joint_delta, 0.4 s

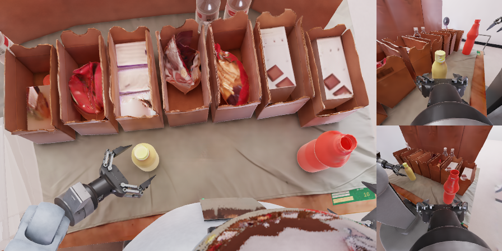R joints -109 -12 -21 121 40 36 32, 123 -307 220, 53 38 -76, 56 -83 -2, 100. L joints 98 -56 -23 -93 -6 -14 33, 234 159 94, 51 -67 -53, -80 -61 1, 99. Camera 111 47 1170, 19 -1 -98, -4 -100 0

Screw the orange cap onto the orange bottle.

R504631513393436561502501 L611555413427444499502504
